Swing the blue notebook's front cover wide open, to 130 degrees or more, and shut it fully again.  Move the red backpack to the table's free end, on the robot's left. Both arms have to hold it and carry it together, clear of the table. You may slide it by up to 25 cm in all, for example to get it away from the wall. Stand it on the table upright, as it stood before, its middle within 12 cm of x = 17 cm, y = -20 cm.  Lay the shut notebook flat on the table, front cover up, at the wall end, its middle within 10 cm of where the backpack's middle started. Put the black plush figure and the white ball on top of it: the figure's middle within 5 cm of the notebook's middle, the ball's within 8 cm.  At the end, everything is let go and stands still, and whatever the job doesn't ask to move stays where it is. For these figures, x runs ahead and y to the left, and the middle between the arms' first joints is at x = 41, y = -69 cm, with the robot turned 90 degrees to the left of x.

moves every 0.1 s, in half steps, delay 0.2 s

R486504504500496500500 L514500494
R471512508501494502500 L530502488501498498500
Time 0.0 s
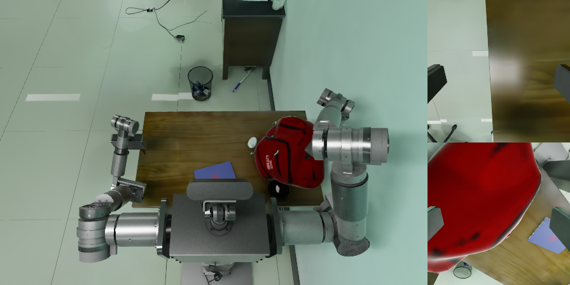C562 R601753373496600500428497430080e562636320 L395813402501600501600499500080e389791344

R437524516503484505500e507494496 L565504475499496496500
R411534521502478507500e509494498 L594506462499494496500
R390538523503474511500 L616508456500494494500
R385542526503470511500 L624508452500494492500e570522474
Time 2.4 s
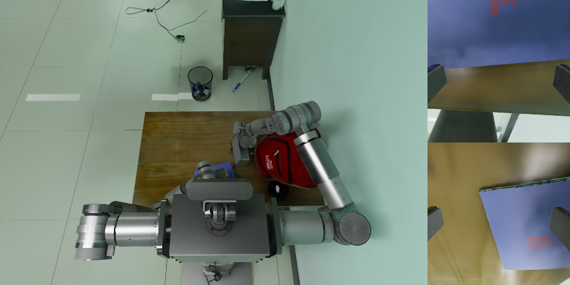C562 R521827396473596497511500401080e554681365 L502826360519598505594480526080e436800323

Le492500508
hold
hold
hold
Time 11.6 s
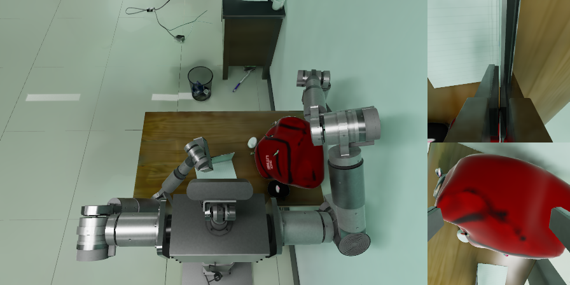C562 R611746407521597509537501407080e564641333 L494807393524594525481479596001e437792336

R533498501501496496500 L546496567501520502500
R515500500e481516509 L538498558502518501500
R504500499e470522510 L531500550500514500500
L518502530500508500500e482470541
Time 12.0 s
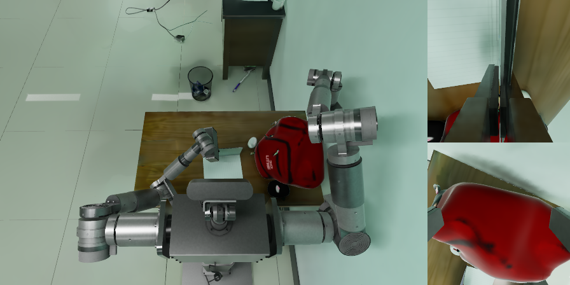C562 R619745408523597511540501408080e564643335 L504808405527594522495479598001e436785347

L504502514e477482529
L496502507
Re493508504 L497500503
Re491508504
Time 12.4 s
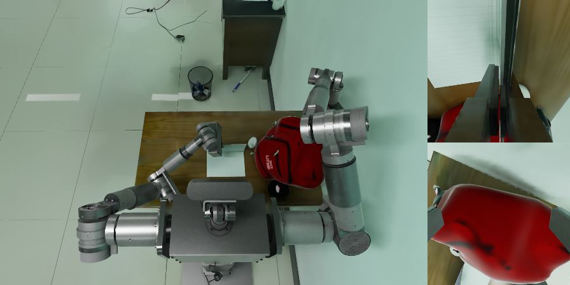C562 R619745408524596511540500408080e561645336 L507808409528594521499479598001e434780353

hold
hold
hold
R503512503498506499492 L500502494502498501515
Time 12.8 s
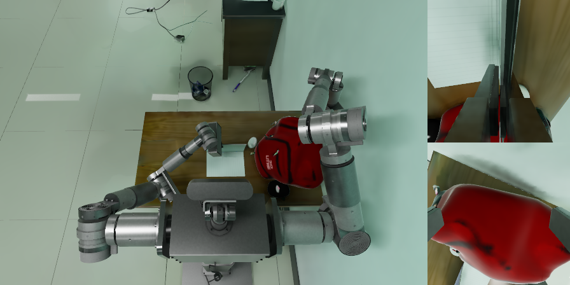C562 R619745407524596511540500408080e560647338 L507808409528594521499479598001e433781352

R507524504495514496492 L497504487504496501515
R516554509487526494475 L499516466508496500529
R522576510483536493477 L500526450510496501523
R526590511482540491469 L500540442512498501522
R528592512480540490475e510608596 L501546444515500500515e502562420
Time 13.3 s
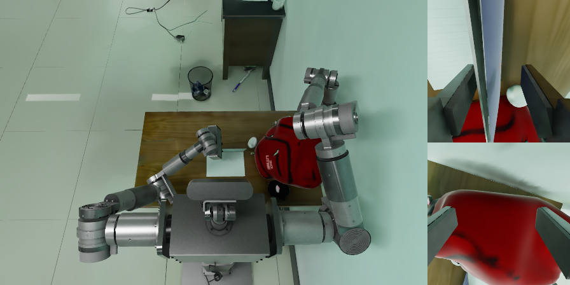C562 R622754409528596499522493403052e560656347 L507810404527592527496473596038e433786347

R524584509483532493479e513598579 L500556448510502501516e508562407
R523574508487522494486 L505564445506500500512
R514556502492512498494 L504564455504500499512
R511544499 L500568463502502501508e500540419
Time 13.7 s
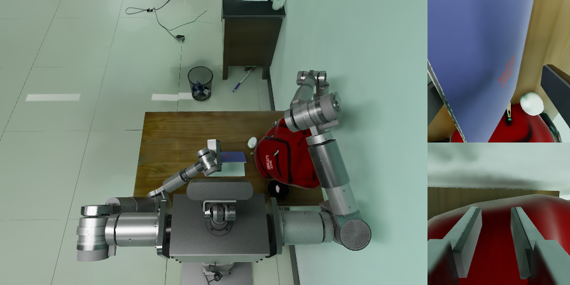C562 R626770412531593481497481402018e562671362 L507819395526589537495463593065e432797333

R501530496499500504500 L497554468501500502505e516532415
R495524495500500506500 L503540461
R479514494499500516500e510496503 L503504468
R463508490499500525500e523484500 L502478471e526502466
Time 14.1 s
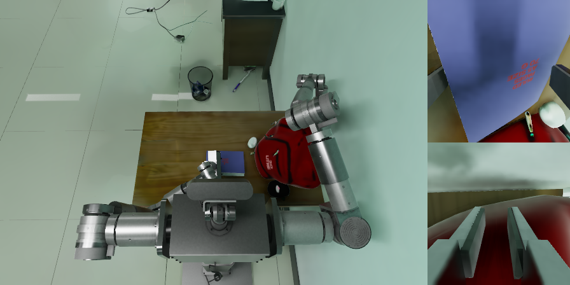C562 R628777412530593480496481402016e565675366 L507830388525589538496462592075e432802320

R460504489500502529500 L507448481505506497500e532498474
R456502487501502534500 L516432482507512496500
R476492489501500527510 L524424490524528496500
R494482492501500519510 L533422495539544494500
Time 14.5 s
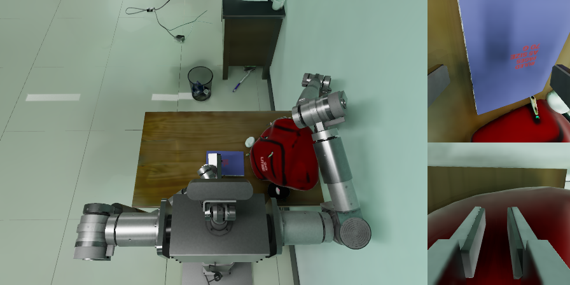C562 R619779409510597479500479402016e570672366 L507822383527588539500459591075e434804315

R515470498500502508521 L535430495547552495500
R531460500499502502518 L537432494549554495500
R527470501502500501511 L539446488546554492505
R518480501502500501506 L538458490548556493505
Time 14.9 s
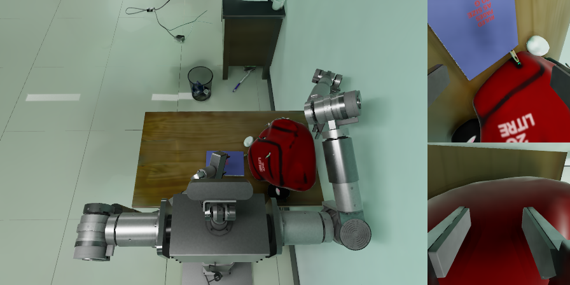C562 R621774408501598479501479402044e577668366 L516804383548570553529431566075e429806313

R508490502 L534480491549556495500
L531492494549556497500
L528500497548552499500e405502533
L525502501548550499500e421494536
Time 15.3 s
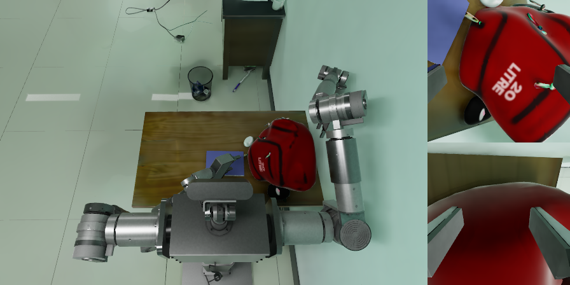C562 R623771408501598479501479402049e579666365 L526796380574547548543412520079e416809312

L519504499530536496500
L507506504519522499500
L503502505510510501500e495498503
L499502504e513506485
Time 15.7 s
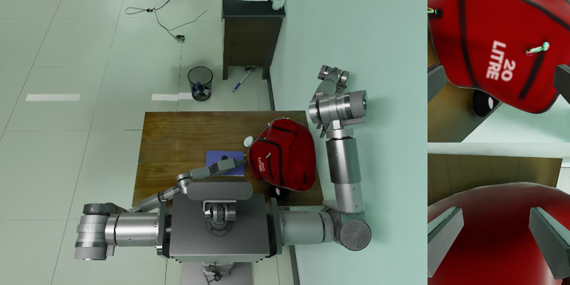C562 R623771408501598479501479402049e579666365 L531796380587534535542410485080e403808318

hold
hold
hold
hold
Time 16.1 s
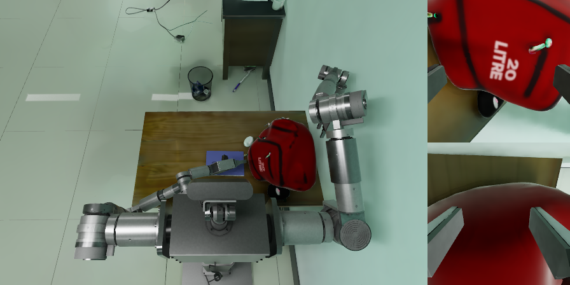C562 R623771408501598479501479402049e579665365 L530797381587535535543411483080e402808318

R499502498504492501505
R499502496508486502505
R494502490513474504515 Le526510468
R491504489522460504513 Le532512459
R489508488522460504514 L502498499
R489512487519464505511 L498500499
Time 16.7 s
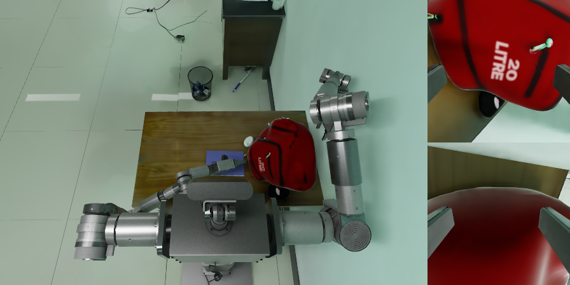C562 R624772407502599490522490403067e578661361 L530797381587535535542411484080e404808316

R492526492512478503505
R493536494506492502500 Le531508465
R497546497e521506512 L506502502e538508463
R498552499499502502500e526514520 L514502502
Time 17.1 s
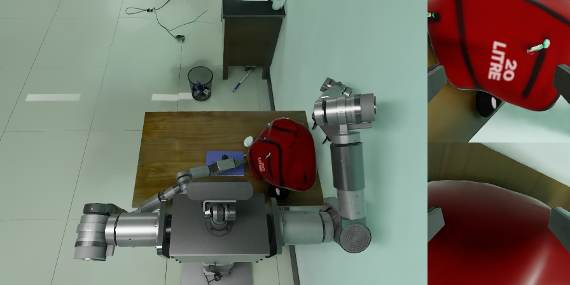C562 R622777406501600501540500408079e578656357 L530797381587536535543412483080e407809314

R496558505497506503500 L523510508
R498562508498506501500 L532514513
R499566510499506502500 L535516516
R499568510497508503500 L537516517e546496492
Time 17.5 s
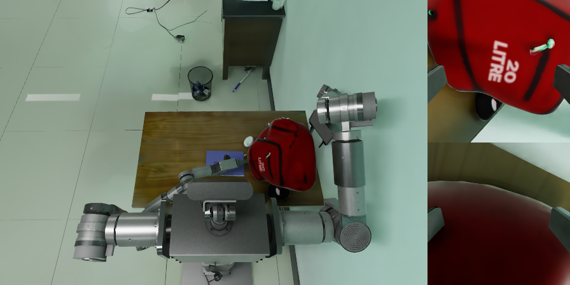C562 R622788407501600500538500408079e581660362 L535799382587535535542411484080e412809311

R498564514497506503500 L539516517e546496492
R496562515499504504500e527540530 L539514515
R493558517498504506500e529540529 L539516515
R488556520496504507500 L539516515
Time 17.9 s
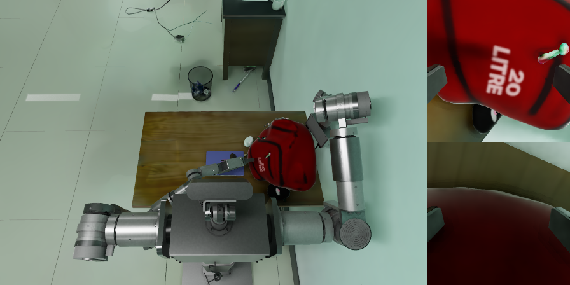C562 R622801412499600501533501406079e584669368 L543802385587535535542411484080e419808312

R491554518496504505500 L537514515
R489552518496504505500 L535514514
R492538512498502506500 L526510511
R496526507 L517506507
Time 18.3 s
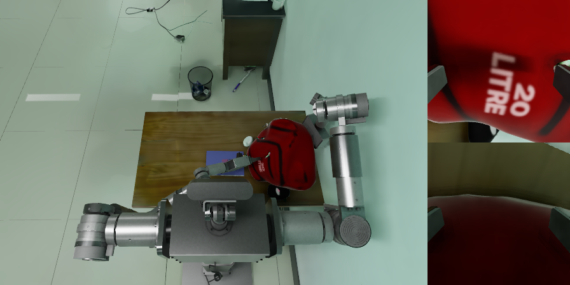C562 R619811415494600498531500405079e588677373 L551806388587535535542411484080e425807314

R490510499 L517504507
R480502490 L520504510
R480498490 L518500509e510492515
R479498492 L516500509e506492516
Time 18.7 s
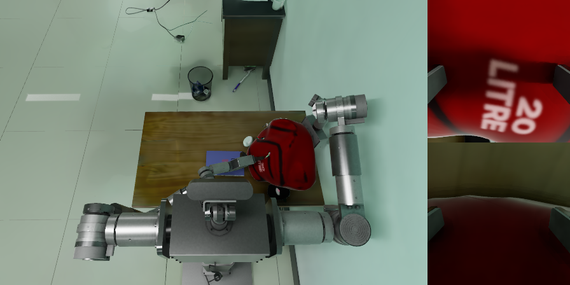C562 R618815416493600499530501405079e589680375 L554807390587535535543411484080e427805316

R485500494 L509500505
R487502494 L508500502
R487500494 L506500502
R487502494 L506498502
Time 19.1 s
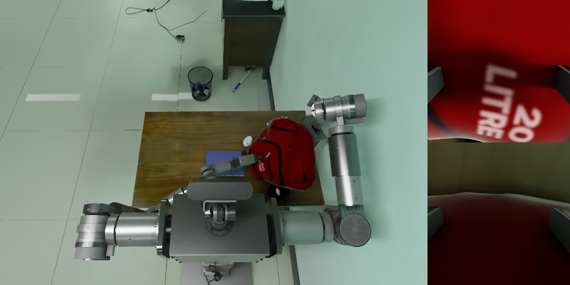C562 R618814416494600499529501404079e588679374 L555808391587536535543411484080e428805318

R488502497 L506498502
R488502497 L506498502
R489502495 L506498502
R489502495 L506498502
R489502495 L506498502
R489502495 L506498502
R487502494 L506498502
R488502497 L506498502
R487502494 L506498502
R489496495 L506494502
R488492497 L504488501
R490478497497498503500 L504474501
R491466495496498505500 L504462501
R492454498498498506500 L506446502
